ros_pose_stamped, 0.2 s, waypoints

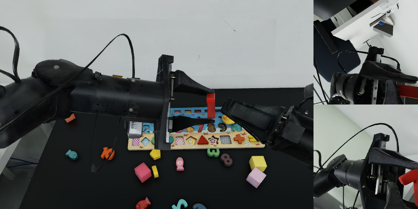R 252 -68 382, 52 84 11, 59 -27 -76, 39. L 269 -30 373, 10 -94 -32, 84 -9 53, 40. Camera 26 40 642, 68 2 -73, -3 -100 -5
right_pose: {position: {x: 0.2519, y: -0.0684, z: 0.3821}, orientation: {x: -0.664, y: -0.047, z: -0.438, w: 0.604}}
right_gripper: {position: 0.0387}
left_pose: {position: {x: 0.2690, y: -0.0297, z: 0.3729}, orientation: {x: 0.695, y: 0.419, z: -0.247, w: 0.530}}
left_gripper: {position: 0.0404}

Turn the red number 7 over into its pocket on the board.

right_pose: {position: {x: 0.2567, y: -0.0616, z: 0.3793}, orientation: {x: -0.666, y: -0.047, z: -0.440, w: 0.601}}
right_gripper: {position: 0.0392}
left_pose: {position: {x: 0.2690, y: -0.0297, z: 0.3730}, orientation: {x: 0.695, y: 0.418, z: -0.247, w: 0.530}}
left_gripper: {position: 0.0000}
